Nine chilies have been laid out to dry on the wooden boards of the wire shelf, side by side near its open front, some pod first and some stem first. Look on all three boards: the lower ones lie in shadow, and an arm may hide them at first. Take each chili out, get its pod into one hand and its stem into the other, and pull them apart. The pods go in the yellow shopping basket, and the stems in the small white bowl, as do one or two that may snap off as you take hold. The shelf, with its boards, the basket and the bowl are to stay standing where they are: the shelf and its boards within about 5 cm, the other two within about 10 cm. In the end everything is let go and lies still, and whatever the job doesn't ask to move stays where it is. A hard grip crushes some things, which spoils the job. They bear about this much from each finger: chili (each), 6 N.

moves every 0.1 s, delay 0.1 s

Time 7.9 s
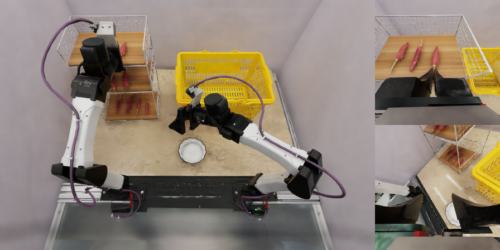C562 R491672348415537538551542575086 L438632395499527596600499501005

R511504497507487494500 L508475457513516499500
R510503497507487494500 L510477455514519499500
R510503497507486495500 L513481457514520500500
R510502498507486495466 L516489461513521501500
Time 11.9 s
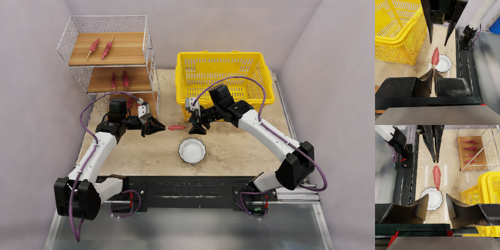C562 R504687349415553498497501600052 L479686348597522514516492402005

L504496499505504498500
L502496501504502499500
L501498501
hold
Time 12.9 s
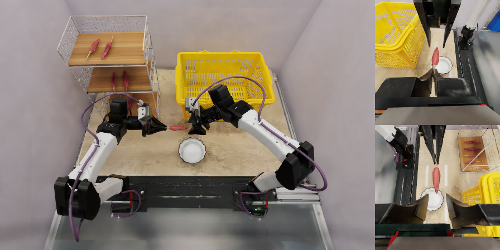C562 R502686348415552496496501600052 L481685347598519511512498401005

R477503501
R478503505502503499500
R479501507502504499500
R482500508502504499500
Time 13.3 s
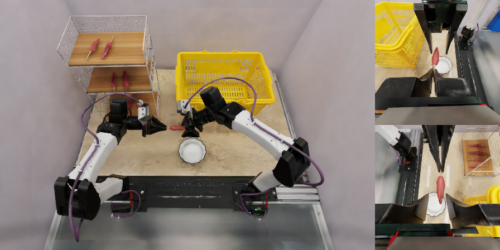C562 R496687345415552493494503600052 L481685347598519511512498401005

R488500509502505499500
R491501509502505499500
R493501508502504499500
R491501507503503499500
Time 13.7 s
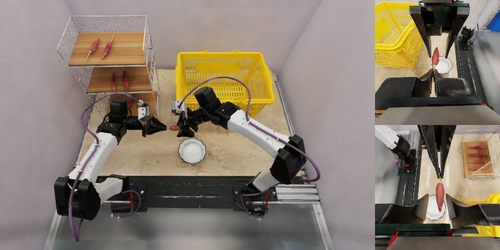C562 R491687345415552494494503600052 L481685347598519511512498401005

R491501507502503499500
R491501506502503499500
R491501507502503499500
R494501507503503499500
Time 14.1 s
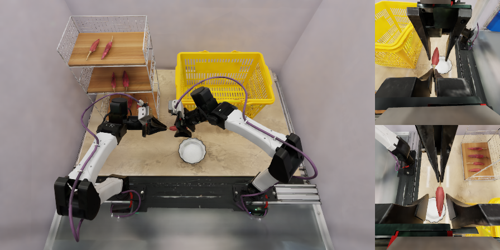C562 R488687345415552494495503600052 L481685347598519511512497401005

R497501507503503499500
R500501507502504499500
R500501507502503500500
R500501507502503500500
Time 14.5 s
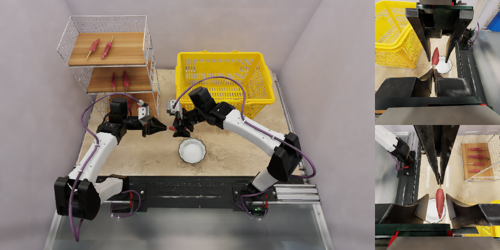C562 R487687345415553494495503600052 L480685347597519511512497401005

R500501507502503500500
R501502506502503499500
R501502504
R501502502
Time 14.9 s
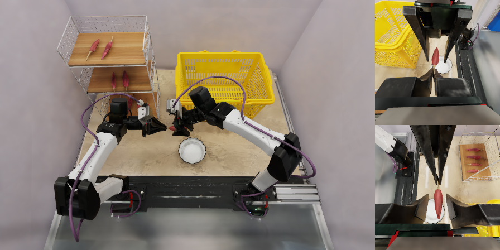C562 R487687347415552497497501600052 L480685347597519511512497401005

R501502500
hold
R501502499
R501502499
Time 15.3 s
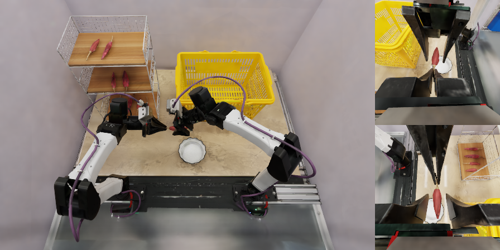C562 R487687347415553498498500600052 L480685347597519511512497401005

R501501498
R501501498
R501502498
R501501499
R501502498
R500501498
R500501499499499500464
R500500499500499500464
R500499499500499500475
hold
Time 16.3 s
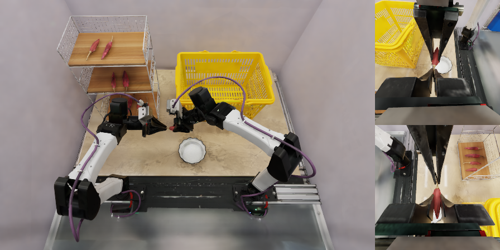C562 R487688347415553498498500600018 L480685347597519511512497401005

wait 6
R502499499 L498500500
R504499500 L496500500
R507499500 L493500500
R509499499 L491499499
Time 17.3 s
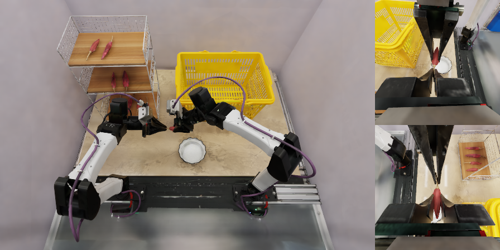C562 R487688347416553497497501600018 L480686347598519511512496401005

R511499500 L488499500
R511499501 L489499501
R510499501 L493499501
R508498500 L497498498
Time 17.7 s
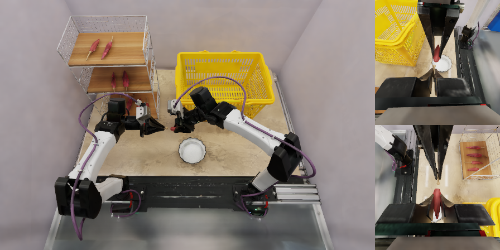C562 R488688347416554496496501600018 L478686347597521512513496401005

R506497500 L498497498502502498500
R506497500 L498496499502502498500
R505497501 L499496499502502498500
R503498501 L499496499
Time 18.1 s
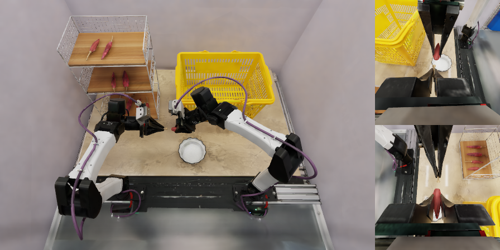C562 R489688346416554496496501600018 L478686347597521512513496401005

L500497499
L500498499
hold
hold
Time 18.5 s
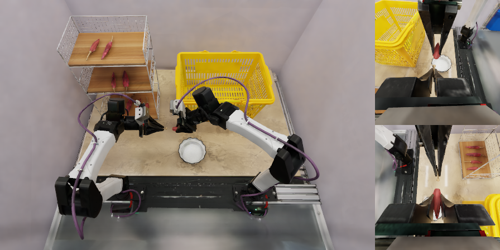C562 R490687346415553497497501600018 L478685347598519510511497401005

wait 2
R502499505 L503504500500499502500
R504497509500501500500 L506507500500499503500
R511491518500502500500 L514516499499498507500
R515485524500503499500 L522526499499497512500
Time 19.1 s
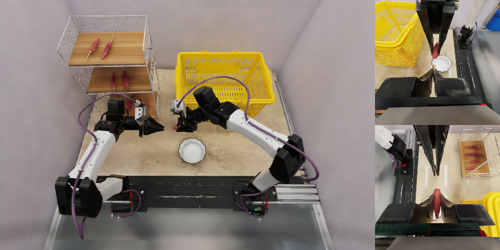C562 R491687348415553498498501600018 L478685347598519510511498401005

R517477530500503499500 L528536498497495515500
R516474533500503498500 L529543499496493517500
R516478530499502497500 L526545502496490517500
R517482528497503496500 L526546505497488517500
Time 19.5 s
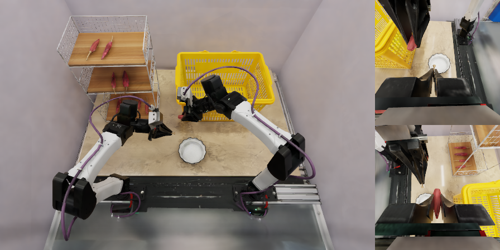C562 R497679359415553505504497600018 L488691343595530506507498400005

R519484527497503495500 L525547505497487517500
R519484527496503495500 L525546506498486516500
R519487529496502496500 L524544506498485515500
R520491530496502496500 L524543506499485514500
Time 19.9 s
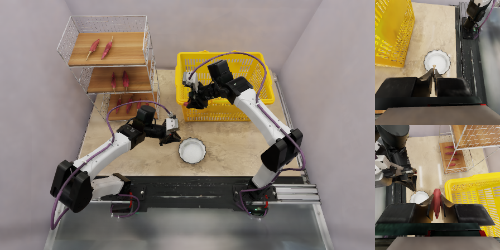C562 R502672370417554510509496599018 L497703341589544507510497401005

R521500530495502495500 L524542505500484514500
R522505531495502495500 L525541504500484513500
R521515530495501495500 L523541504500484512500
R521522529495500495500 L521540505501483510500
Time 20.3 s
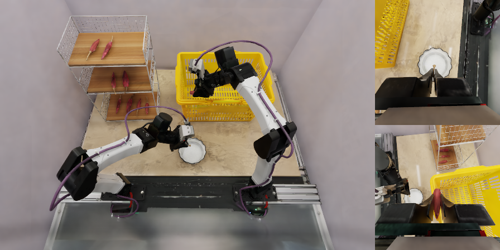C562 R509669382419557514514496599018 L506714339581557511516496401005

R519526526495499495500 L519537507501483509500
R517529525495498494500 L515532508502483505500
R516532524496497494500 L511529509503484503500
R515533521496497495500 L508525510504485500500
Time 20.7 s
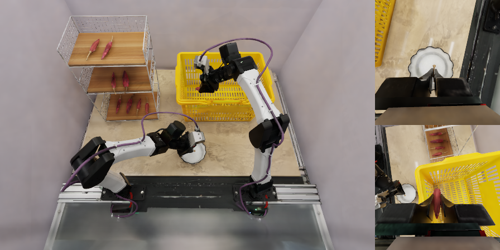C562 R516676392422561514516498599018 L511726337573566516525496403005

R516537518496496494500 L505523509504487499500
R516538516496496494500 L502521507504489498500
R515538515497496493500 L500515506504490497500
R516541512497496492500 L500509505504492496500
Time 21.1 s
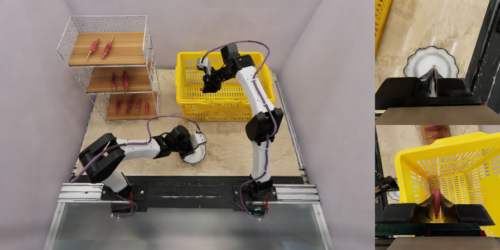C562 R521687399426566510513499599018 L512733339571567522532497405005

R518543510498496490500 L500504504503493497517
R520545509498496489500 L501503503503494498517
R522548506498495488500 L500503502503495499513
R523554504496495487500 L499504502502495499500
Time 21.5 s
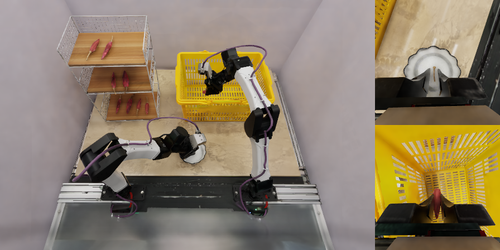C562 R525697403429570508510498600018 L513733340572565525534498406021

R524558502495495486500 L498502501502495499500
R524558502496495486500 L498500501502496499500
R524557501496495486500 L497491500502496499500
R524556502498494486500 L498481501502497499500
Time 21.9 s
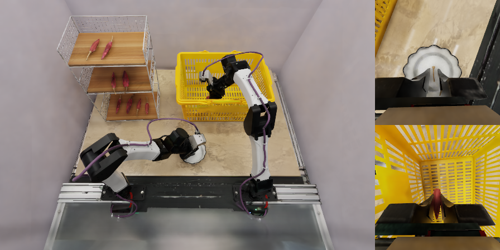C562 R531710404437577503505500600018 L512734340571565527537498407021

R523552504499494487500 L497475500502497498500
R522550503499494487500 L494463501502496498500
R521547503499495488500 L493453502502495497500
R519542502498495489500 L493452503502495497500
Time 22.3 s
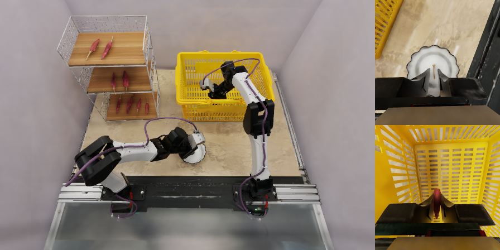C562 R537723405445583500499500600018 L511729339571564529539499408021

R516535500498496491500 L490449506502494497512
R513529500498497492500 L484451508501492498512
R511523498498498493500 L481457508501492499509
R509520497497498494500 L475457513501490499500
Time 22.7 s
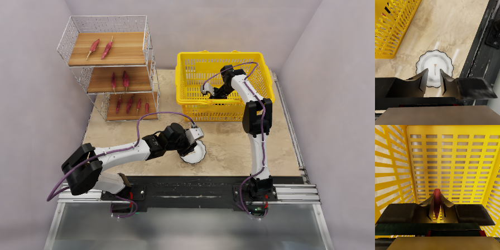C562 R540730406450587499496499600018 L509716339572561533541499409032

R508519496496499495500 L471458516501489499500
R507518495496499496500 L476468513501491499500
R507516495496500496500 L475468514501491499500
R506514495496500496500 L473468514501491498500
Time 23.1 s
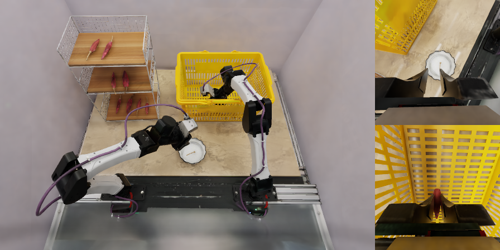C562 R541732407451587499494498600018 L503705343571559539549500413033

R506512495496500496516 L469463518501489498500
R505512494496500497516 L467457519502489497500
R505512494496500497512 L468456516502490496500
R504511495496500497500 L468458514502490497500
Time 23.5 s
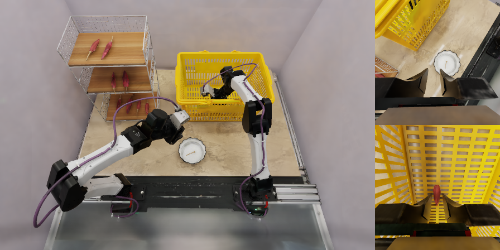C562 R542733407452588499494498600034 L495697349567558547558500419033

R504509495496501498500 L467461513501491497500
R502505496497500499500 L468461512501491497500
R501499497 L467461512501491497500
R500496498 L467461511502491497500
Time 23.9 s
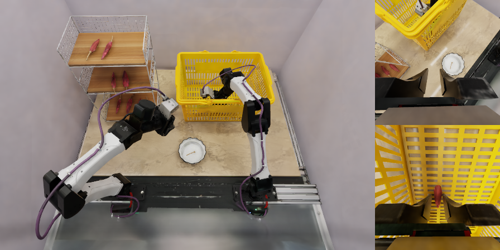C562 R542736406454589496494501600034 L485687355562555556567499426033

R499496500 L467461510502491497500
R499496501 L467461510503491497500
R499496502 L467460509503491497500
R499496503 L467461509503492498500
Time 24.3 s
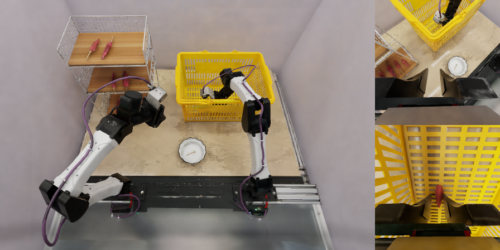C562 R543736405454589495494502600034 L475677360556553564576498435033

R499496503 L467461508503492498500
R499498502 L467462509503492498500
L468466509503492499500
L468468510503492499500
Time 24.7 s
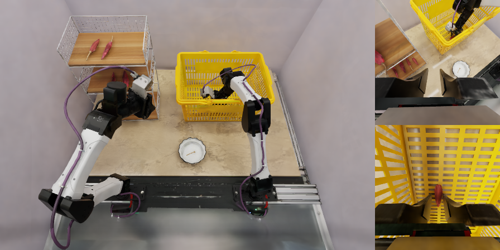C562 R543735405454589496494502600034 L465665365550548572583497444033

L468468510503492499500
L468467509503492499500
L468465509504492499500
L468465509504493499500
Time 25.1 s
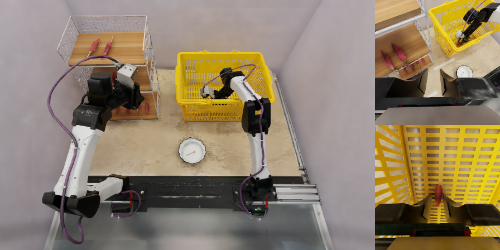C562 R543735405454589496494502600034 L454656370542545579589496455033

L469467509504493500500
L468467509504493500500
L469468509504493500500
L469468508504492500500
